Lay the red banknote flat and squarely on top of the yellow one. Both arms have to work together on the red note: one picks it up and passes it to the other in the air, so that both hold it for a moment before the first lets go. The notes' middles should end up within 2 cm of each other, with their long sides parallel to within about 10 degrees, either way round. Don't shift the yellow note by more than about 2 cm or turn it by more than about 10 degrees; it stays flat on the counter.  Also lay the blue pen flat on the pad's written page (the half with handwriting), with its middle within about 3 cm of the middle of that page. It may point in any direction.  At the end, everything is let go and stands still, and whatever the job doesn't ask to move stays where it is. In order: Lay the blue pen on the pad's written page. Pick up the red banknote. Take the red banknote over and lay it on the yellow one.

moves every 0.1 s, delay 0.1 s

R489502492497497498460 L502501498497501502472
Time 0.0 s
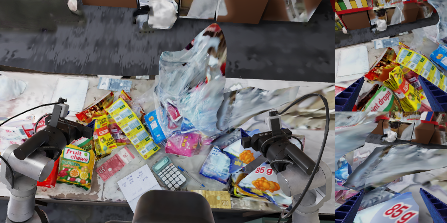C565 R580721340481558579597501522104e604722243 L423720348524557578596500471104e391722251

R479504485495493496460 L504503497494503504472
R472504481494490495460 L506503496493504504484
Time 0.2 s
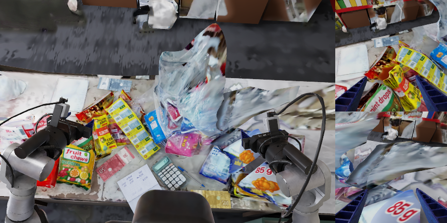C565 R577721338480561577597500525080e604721244 L423721348524560576595501470085e390721253

R471506480494491495460e516478500 L505504496492504505500
R471505481494491495462e519474499 L505503496492503505500e486474509
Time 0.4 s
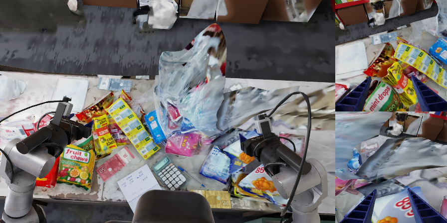C565 R571722334477565573595498531051e606718245 L424721347524565572594502467077e388718255

R473510479493490495478 L505503496492503505500e485471507
R472509480493490495493 L505505496492504505500
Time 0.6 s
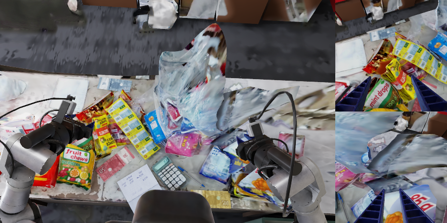C565 R564724329474570566592497540022e609713246 L426722346523571567593504464077e386712258

R472509481494491495500e510477509 L505504496492504505500
R472510481494491495500e512473508 L505503496492503505500e491473510
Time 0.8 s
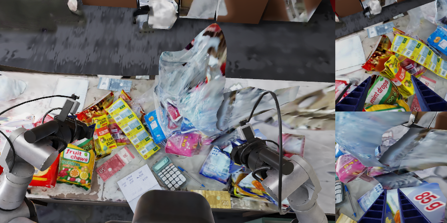C565 R560726327472573562590496544021e610710247 L427723345522574563592505461077e384708259

R473513479493490495500 L505503496492503505500e490469508
R473512481494490495500 L504504496492504505500
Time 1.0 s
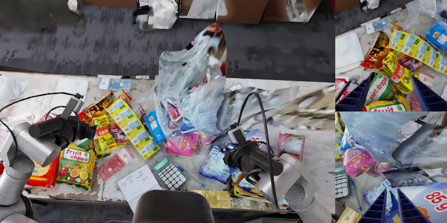C565 R554728323471577557587496550021e612705249 L428724344521578558591506459077e383703262

R474514482494491495500e501482517 L505504496492504504500
R474517481493490495500e500481518 L505504496492503505500e498475511
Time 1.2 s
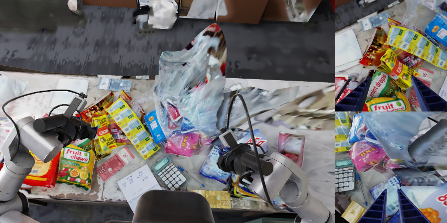C565 R548731319470581551583496556021e612703253 L429725343520582553590507456077e382698264

R476517481493490495500 L504503496493503505500e497471510
R476519483494490495500 L503503496492504505500
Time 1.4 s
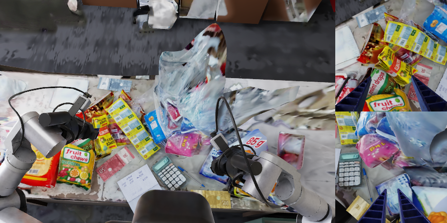C565 R543735315470584545579496561021e612700257 L430725342518586548588508453077e382694267

R476522483494490495500 L505504496492504505500
R477522483493491495500e490494521 L505503497493503505500e505481514
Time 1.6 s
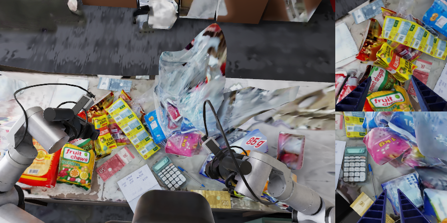C565 R539739312470587539574496567021e610700261 L430726341516589543586508450077e383690269

R480525486493491495500e491493519 L506503496492504505500e505478513
R484528488493491495500 L503502496492503505500
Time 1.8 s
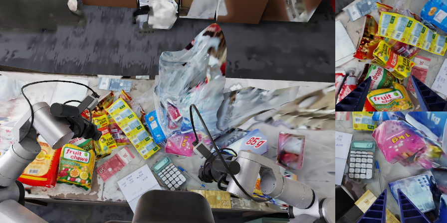C565 R534744309470590532570497572021e607700266 L432727340514592537585509447077e384687272

R485527488494491496500 L504503496493503504500
R491516493496495497500 L504502498496502502500
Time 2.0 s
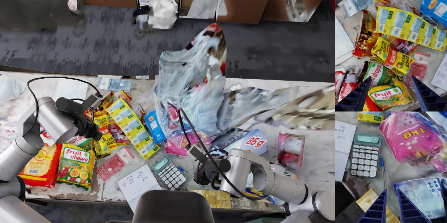C565 R531749306471592526565498576021e605701269 L432728339511594532583509445077e386684275

R495514497498498499500e499496504 L503501498496502502500e502484504
R497516499e502495500 L502502498496502503500e502480504
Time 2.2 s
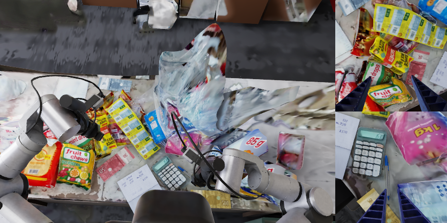C565 R529753305472593523562499578021e603702270 L433728338510595529582508444077e387683277

R499517497499499499500 L500501499497501503500
R498514497 L502501498497501502500
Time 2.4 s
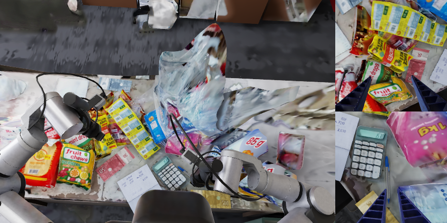C565 R528756305472593523562499579021e604701270 L434728338508596527581509443077e388680277

R497511498 L502501499497501501500
R498509498499499500500 L501501499e501486501
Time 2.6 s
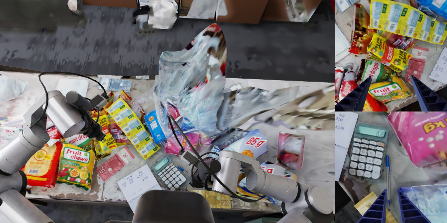C565 R528758305472593522561499579021e603702270 L434729338507597525581509442077e388679278

R499507498 L501501499498501501500e500483499
R499506499
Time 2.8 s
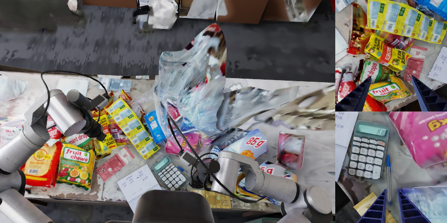C565 R528760305472594522561500580021e603703269 L434729337507597523580508441077e389677279

R498506498e499498502 L501500500
R498506498499500499500e499498503 L501500499499500501500
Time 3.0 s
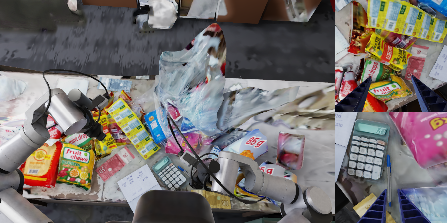C565 R527761304472594521560500580021e603703269 L434729337506597522580508441077e389675279

R500505500 Le502491501
R499504500 L501500500499500500500e501488500
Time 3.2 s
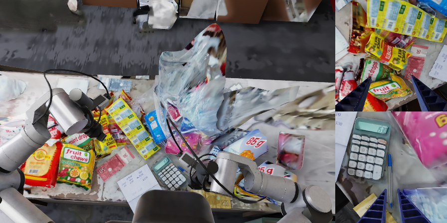C565 R527762304473594521560500580021e603703270 L435729337506597522580508440077e389675279

R499502500
hold
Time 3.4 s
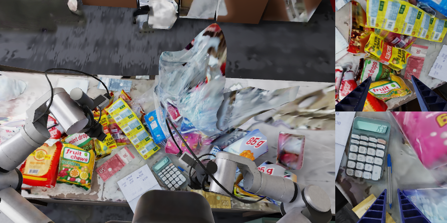C565 R527763304473594521560499580021e603703270 L435729337506597521580508440077e389673279

hold
hold
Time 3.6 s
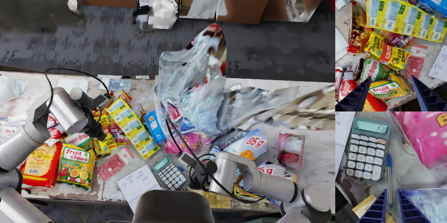C565 R527763304473594521560499580021e603703270 L435729337506598521580508440077e389673279

hold
hold
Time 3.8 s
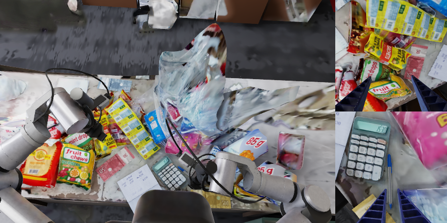C565 R527763304473594521560499580021e603703270 L435729337506598521580508440077e389673279

hold
hold
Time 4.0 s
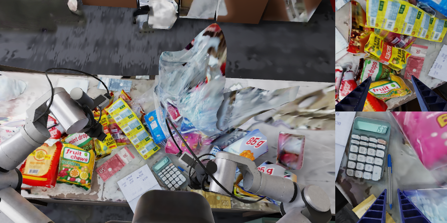C565 R527763304473594521560500580021e602703270 L435729337506598521580508440077e389673279

hold
R499502499
R498504499
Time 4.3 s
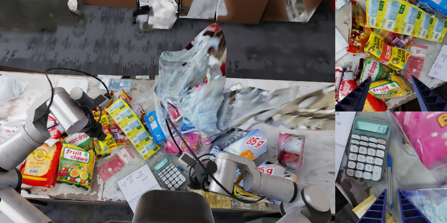C565 R527763304473594521560500580021e602703270 L435729337506598521580508440077e389672279

R498505499
R498505500
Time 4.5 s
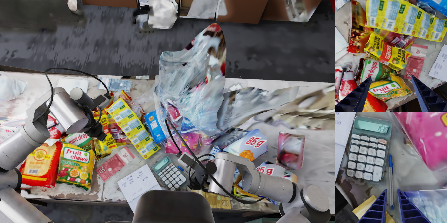C565 R526764304473594521560500580021e602704270 L435729337506598521580508440077e389672279

R498505499
R499503499
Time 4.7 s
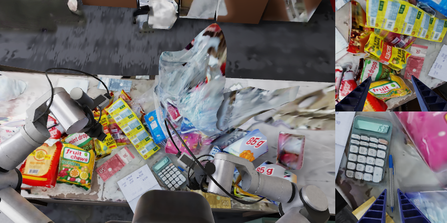C565 R526765304473594521560500580021e602705270 L435729337506598521580508440077e389672279

R500503500
R500504501
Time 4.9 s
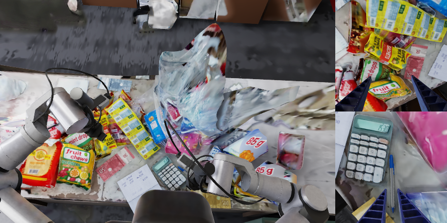C565 R526765304473594521561500580021e602705270 L435729337506598521580508440077e389672279

R500505500
R500506500
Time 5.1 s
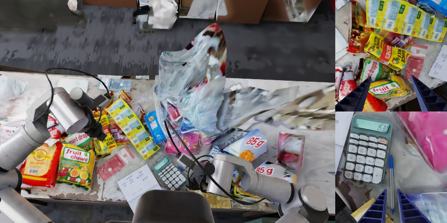C565 R526766304473594521561500580021e602705270 L435729337506598521580508440077e389672279

R500506500
R500505500
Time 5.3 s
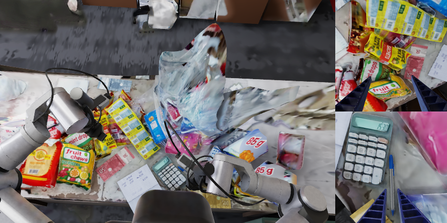C565 R526767304473594521561500580021e602706269 L435729337506598521580508440077e389672279

R500505500
R500505500
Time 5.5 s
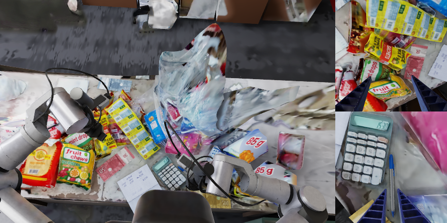C565 R526768304473594521561500580021e601707269 L435729337506598521580508440077e389672279

R501506499
R500506500
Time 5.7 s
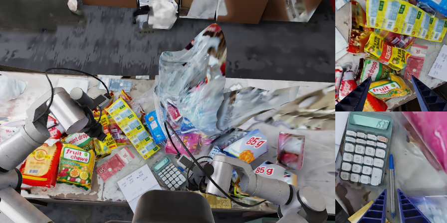C565 R526770304473594521561500580021e601707269 L435729337506598521580508440077e389672279

R500506500
R500504500
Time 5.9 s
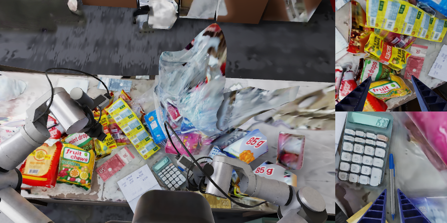C565 R526771304473594521561500580021e601708268 L435729337506598521580508440077e389672279

R501504500
R500505500
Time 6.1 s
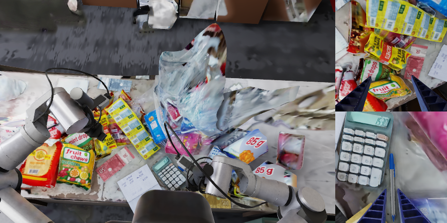C565 R526772304473594521561500580021e601708268 L435729337506598521580508440077e389672279

R500506500
R500506500
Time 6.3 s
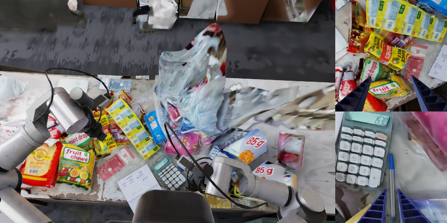C565 R526773304473594521561500580021e601708268 L435729337506598521580508440077e389672279

R501505500
R500505500
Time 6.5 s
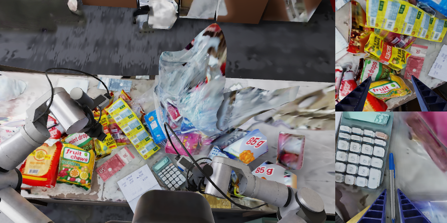C565 R526774304473594521561500580021e601709267 L435729337506598521580508440077e389672279

R500505500
R501507500
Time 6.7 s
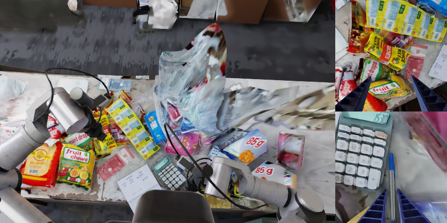C565 R526774304473594521560500580021e601709267 L435729337506598521580508440077e389672279

R500500500
R500500500500500500500
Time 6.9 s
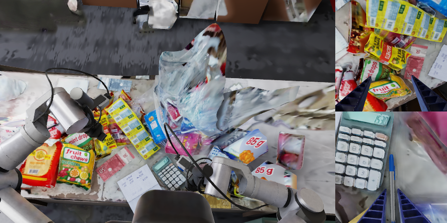C565 R525774304472594522560500580021e601709267 L435729337506598521580508440077e389672279

hold
hold
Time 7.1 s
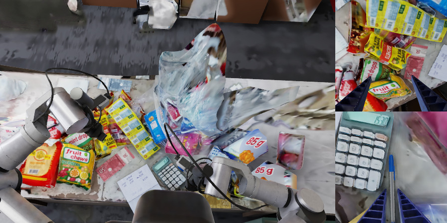C565 R525774304472594522560499580021e601709267 L435729337506598521580508440077e389672279

R501500499500500500478
R501500499500500500478
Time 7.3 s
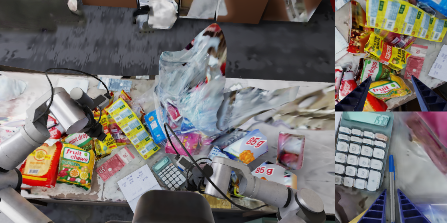C565 R525774304472594522560500580015e601709267 L435729337506598521580508440077e389672279

R501501500500500499491
R501501500500500499492
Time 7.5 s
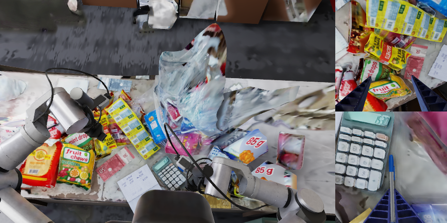C565 R525774304472594521560500580009e601709267 L435729337506598521580508440077e389672279

R501500500500500500492
R501500500500500500492
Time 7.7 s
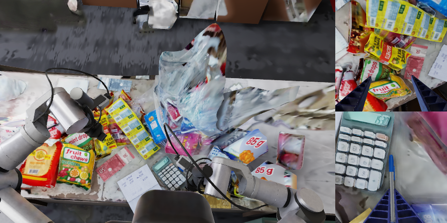C565 R525774304472594522560499580009e601709267 L435729337506598521580508440077e389672279

hold
hold
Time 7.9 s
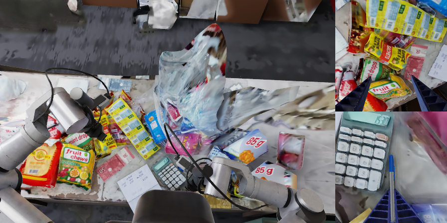C565 R525774304472594522560500580009e601709267 L435729337506598521580508440077e389672279

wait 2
R500487499500499500492
R498474498500498500492
R479466497501490501492
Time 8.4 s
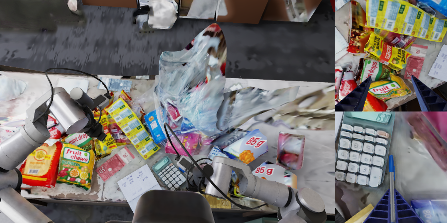C565 R526772303473594520560500580009e601708268 L435729337506598521580508440077e389672279

R464466493501483501492
R459475494501483501492
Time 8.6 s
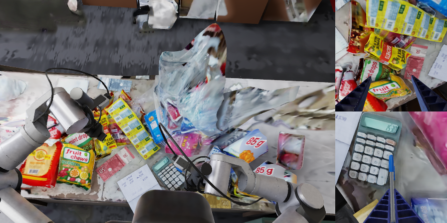C565 R519764301470594516549500587009e597706274 L435729337506598521580508440077e389672279

R462486496501486500492
R465492496500488500492
